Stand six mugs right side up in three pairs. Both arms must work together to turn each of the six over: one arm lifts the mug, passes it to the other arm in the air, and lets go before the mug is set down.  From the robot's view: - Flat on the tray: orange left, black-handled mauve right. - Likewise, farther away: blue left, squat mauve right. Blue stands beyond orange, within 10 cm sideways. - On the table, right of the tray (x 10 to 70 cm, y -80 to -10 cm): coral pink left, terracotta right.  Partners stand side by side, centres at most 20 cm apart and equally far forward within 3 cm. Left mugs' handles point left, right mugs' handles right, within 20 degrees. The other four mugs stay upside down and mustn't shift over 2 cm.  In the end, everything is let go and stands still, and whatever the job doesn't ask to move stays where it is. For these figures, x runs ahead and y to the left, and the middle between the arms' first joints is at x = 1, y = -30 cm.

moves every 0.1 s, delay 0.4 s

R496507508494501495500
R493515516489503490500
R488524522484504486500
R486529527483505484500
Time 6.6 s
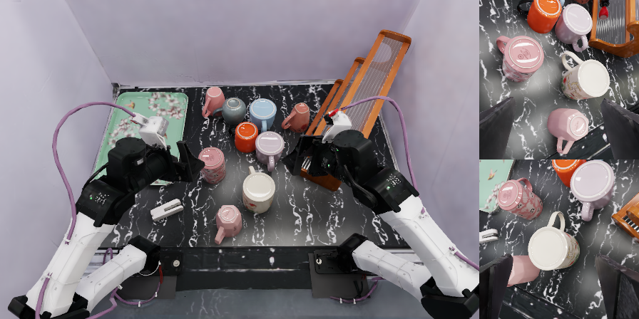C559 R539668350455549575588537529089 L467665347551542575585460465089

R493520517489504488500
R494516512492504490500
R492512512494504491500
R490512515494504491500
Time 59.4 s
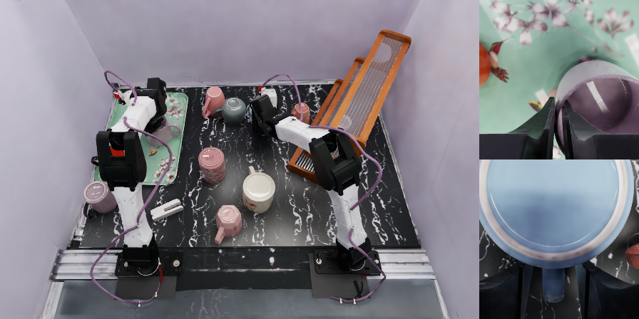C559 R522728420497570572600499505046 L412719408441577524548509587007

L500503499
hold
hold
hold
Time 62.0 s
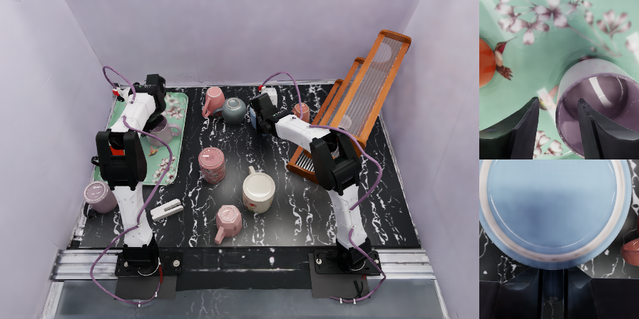C559 R523727419499573569600497504016 L413712409443579524549509587058

R489424492513502523490 L530458494508505480500
R488422490513502526490 L532452495510505477500
R488426493513502524490 L530453495511505479500
R485422492514502527490 L530450494511505477500
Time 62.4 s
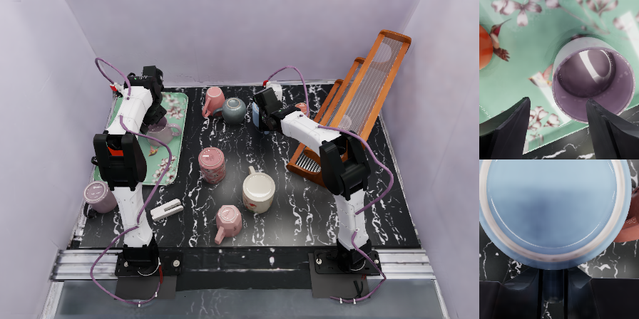C559 R523716415495572569600505502016 L419709406455587523553505585058

R482419490515502530490 L531451493511505475500
R479421485515501533490 L533449492511506472500
R481429491515500528490 L527455494510505478500
R477427491516500530490 L529453493510505476500
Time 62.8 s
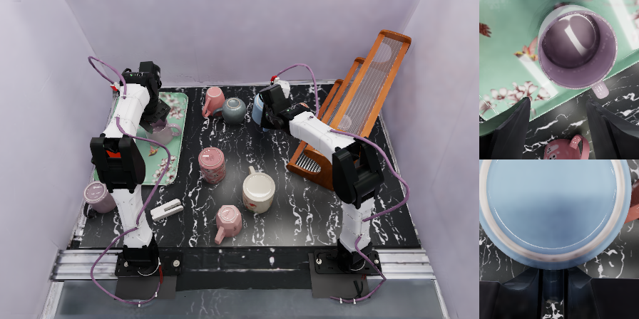C559 R522706411488569571598519498016 L427703405472592527556493582058

R473427490517500532490 L531451493511506475500
R470428484517500535490 L535448492511506471500
R476433488517499529490 L528452493511505477500
R470429486518498531490 L529450492511505476500
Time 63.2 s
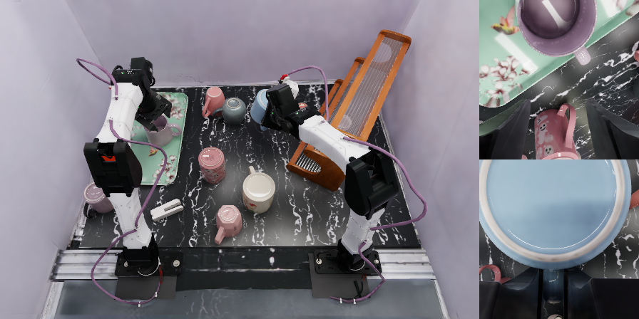C559 R520698405479565573593536495016 L433697404492595531556479580058

R471433493518497525490 L523457494509504482500
R469434487518497528490 L527454492510505479500
R467434482519496531490 L530451491510505476500
R465433475520497535490 L535446490511506471500
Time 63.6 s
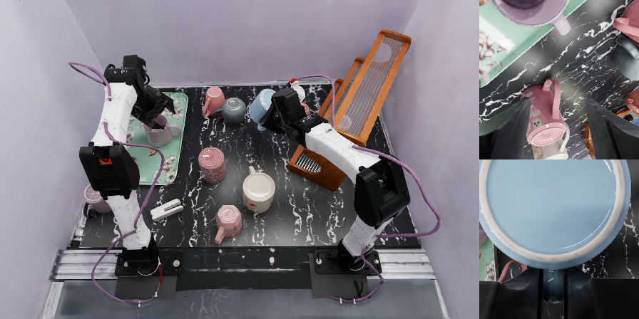C559 R518694401472559576585553491016 L439692402512593534554465577058

R469433481519496531490 L528451490510505477500
R474431491519496525490 L521460492509504483500
R474428491520497528490 L523461492509504481500
R473429484520498531490 L528458491509505476500
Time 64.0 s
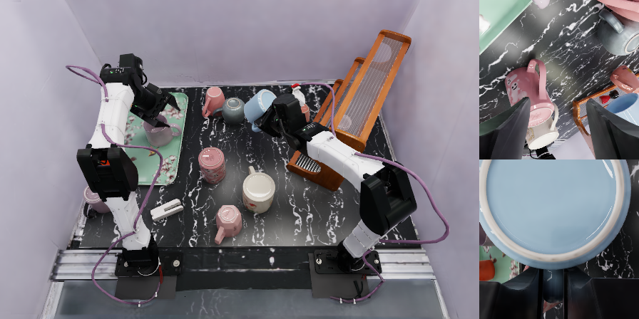C559 R514693396465552578575565491016 L445686401530589536549454574058

R469432473520498536490 L533451490511506471500
R473432478519498531490 L527453492511505476500
R480431489519499526490 L520458494510504483500
R483427491520500528490 L522456493511505481500
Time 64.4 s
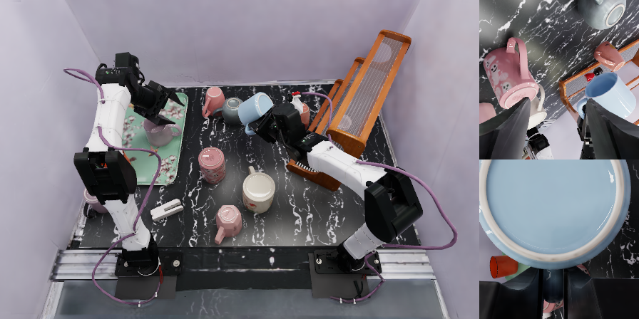C559 R509690392459543580565576493016 L451682400543583536544446572058

R481428485522502532490 L527453491511506476500
R476431474522501536490 L533448488512508471500
R479434476520500531490 L527450489511507476500
R480430477521500534490 L530447489512507475500
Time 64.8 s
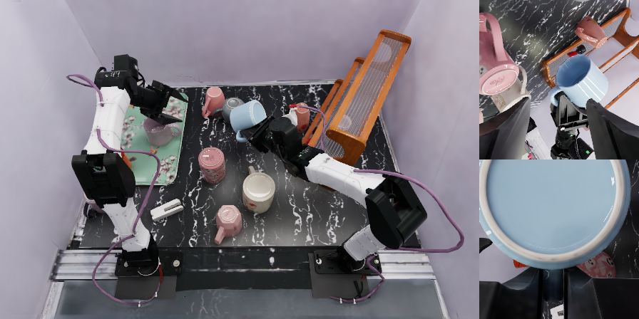C559 R502688387452535581554584495016 L456677399556574537536437569058

R489428488520502529490 L524454490511506480500
R490432486521503531490 L528454487511507479500
R490439485518502527490 L525455487511507481500
R490446484517502526490 L529457487511508483500
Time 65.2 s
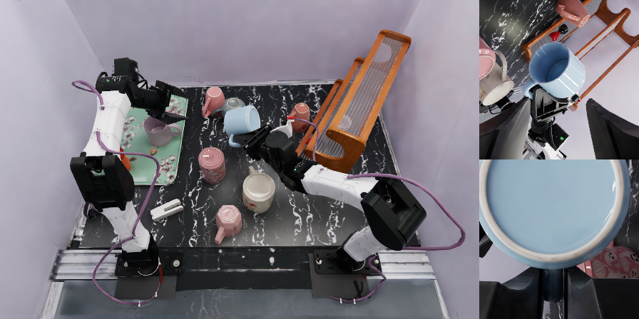C559 R496688380448523583540592499016 L461671398570560538525429567058

R491453485514501524490 L529459487510508485500
R493456486513501522490 L528461487510507487500
R495457487512501521490 L525464487509506488500
R496457487512500520490 L521465487509506490500
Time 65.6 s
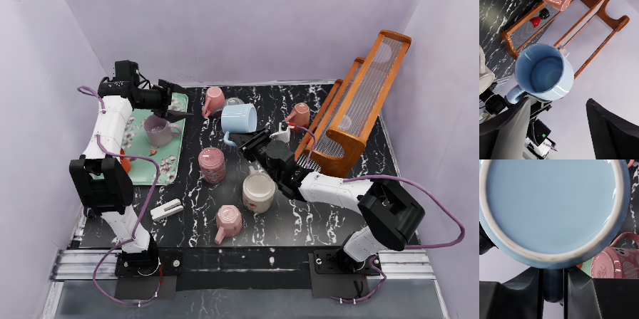C559 R493681377450507586525597507016 L466667398578549539515425564058

R496457487512499519490 L518465487509505490500
R496460487511499518490 L518466487509506491500
R496461487511499517490 L518468485508506491500
R496463486510499516490 L518467485508506492500
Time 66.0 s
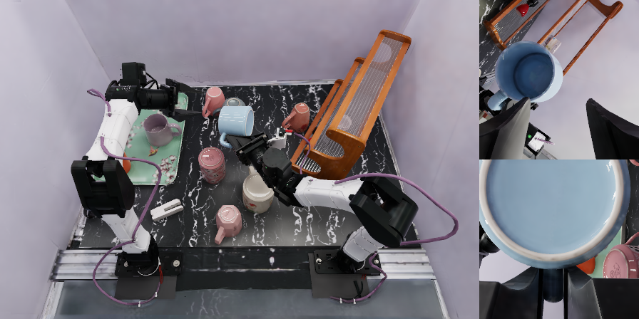C559 R491681376452501588519598509016 L471666398581544539511423563058

R497463487510498515490 L515469485508506492500
R499464488509498514490 L511469485508506493500
R500465489509497513490 L509470485508505494500
R499466490508497512490 L508471485507505495500
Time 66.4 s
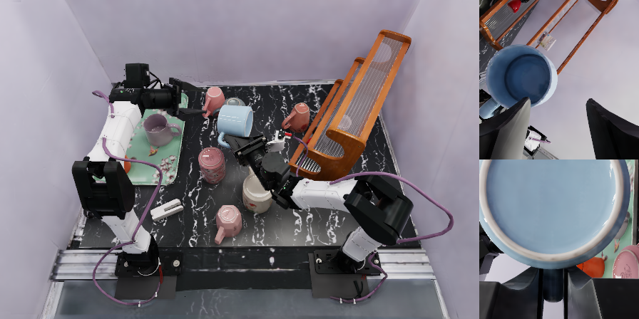C559 R490679375453496588514598511016 L474665398583541539509422562058

R499467489508496512490 L508471484507505495500
R498467489508496511490 L508472484507506495500
R498468490508497511490 L508474486507505495500
R499471491507497510490 L506482490505504497500
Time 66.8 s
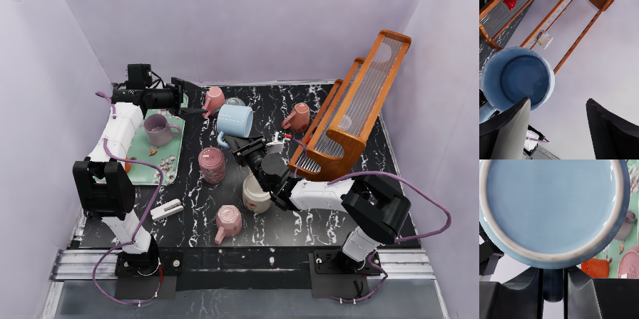C559 R490679374454494589512599512016 L475664398583539539508422562058

R501475493506498508490 L503493496502502498500
R502480496505499506490 L500502501
R502485498503499504490 L499505503
R502490498502499503490 L499506504
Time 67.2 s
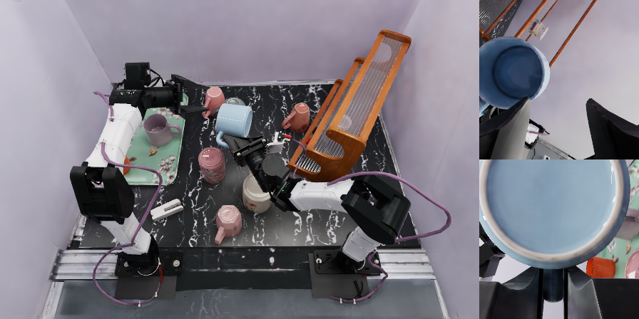C559 R489675373453490588507599515016 L477656394586533538507418556058

R501493498 L499506503
R501495499 L499506503
R500497499 L499506503
R500500500 L500506503
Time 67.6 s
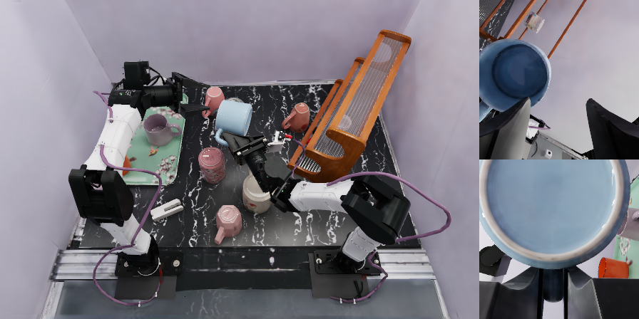C559 R489672372454485587502598518016 L477655393587532537507417555058

R500502500 L500506503
R500503501 L500506503
R500503501 L500505503
R500503501 L500504502
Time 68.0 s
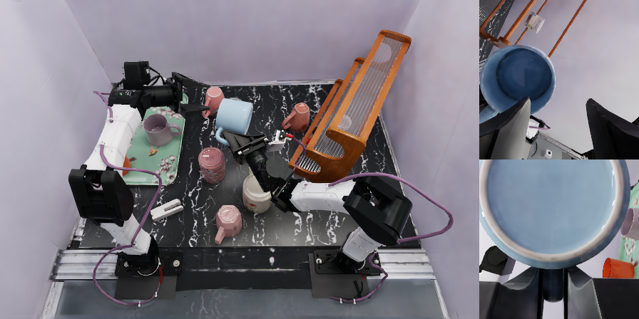C559 R489670372454483587501598520016 L477655393587532537507417555058

R500503501 L500502501
R500503501
R500503501
R500503501
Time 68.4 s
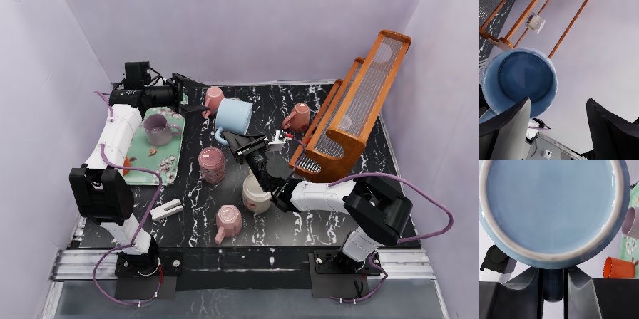C559 R489670372453483587501598520016 L477657394587533537507418556058

R500503501 L513501501
R500503501 L524501500500501501500
R500503501 L526501500
R500503501 L525500500
R500502501 L519501504
R500502501 L516502505
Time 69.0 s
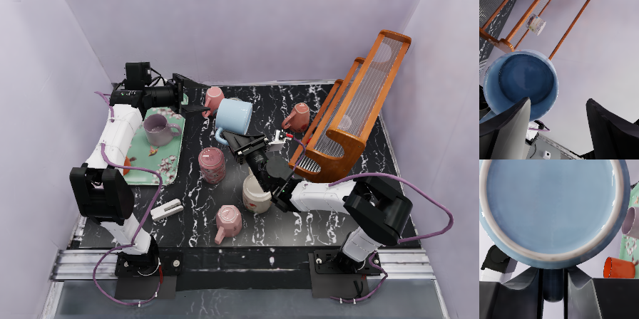C559 R489670372453483587501598520016 L479658394587534537507418557058

R500502501 L515502505501498501500
L512500504
L509500504
L507500504
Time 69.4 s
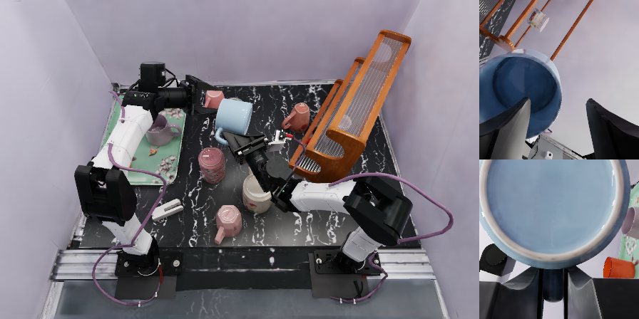C559 R489670372453483587501598519016 L487658393587534535509419557058

L508500503
L510501503
L511502502
L508501502
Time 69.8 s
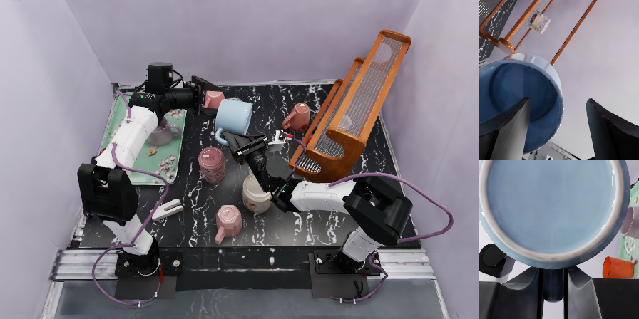C559 R489670372453484587501598519016 L490659393587535535509419558058

L504500503
L501499503
L500498503
L500498503
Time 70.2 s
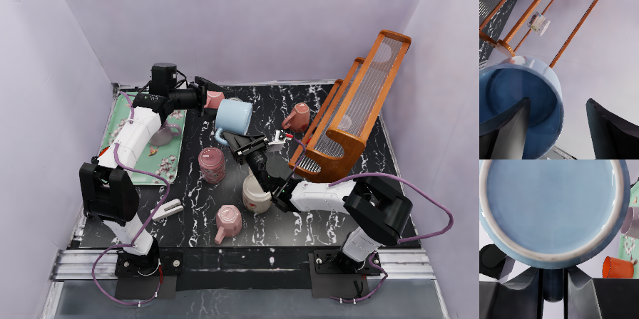C559 R489670372453484587501598519016 L493660393587535535510419557058

L500498503
L500499502
L500499502
hold
hold
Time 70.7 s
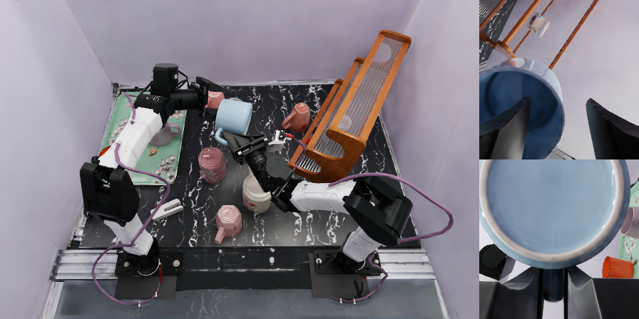C559 R489670372453484587501598519016 L494660393587535536509419557058

hold
hold
L500499500501500500460
L500499500501500500460
